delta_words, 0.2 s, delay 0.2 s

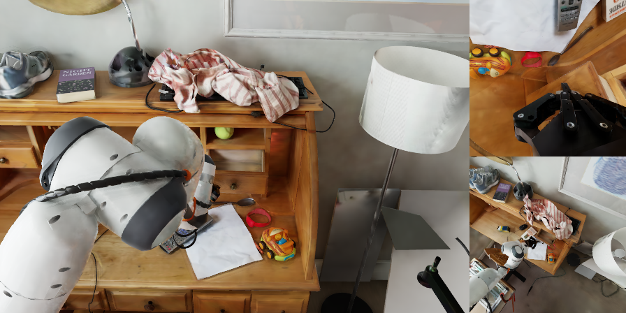R -48 797 943, 44 69 58, -64 -20 74, 0. Camera 983, 1 58 81, 100 -1 0

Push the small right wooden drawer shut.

R down 1 away 5 ccw 1 tipleft 1 close 1
